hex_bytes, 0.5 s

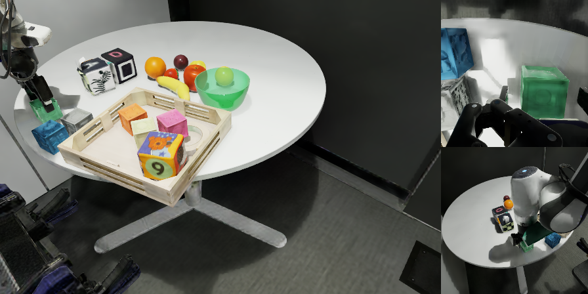R -484 432 653, -1 100 -1, -77 0 64, 84. Camera 475, -1 67 74, 100 2 0

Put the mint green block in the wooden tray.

7FF80489D800800800000
